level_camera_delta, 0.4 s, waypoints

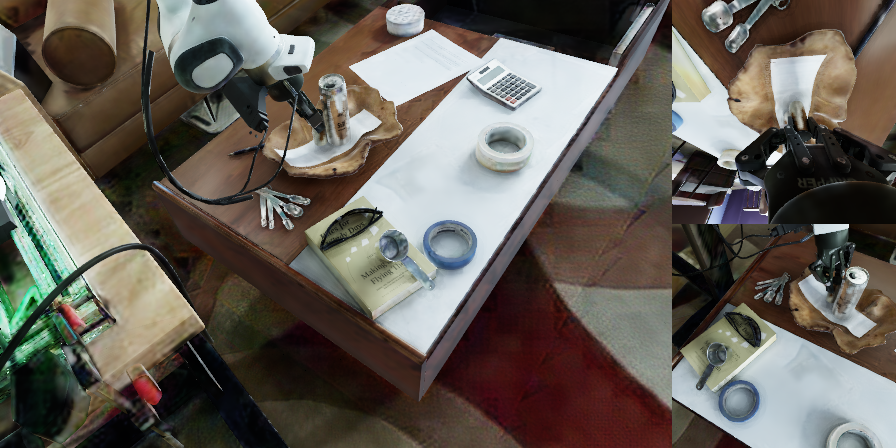R -117 633 772, 31 93 18, -50 1 86, 31. Camera 721, -9 78 61, 99 11 0

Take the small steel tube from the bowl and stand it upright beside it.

R478441504500500500481
